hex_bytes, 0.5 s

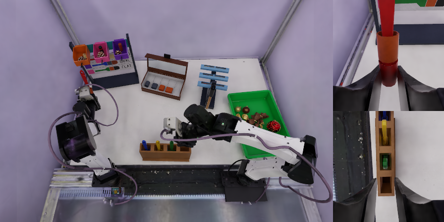R 30 768 280, -70 71 2, 3 0 100, 28. L -416 852 557, -18 16 97, 98 0 18, 25. Camera 973, -2 88 48, 100 3 0

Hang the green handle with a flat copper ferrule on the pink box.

800800800800800800AA37F97E282581C7FF803FFF
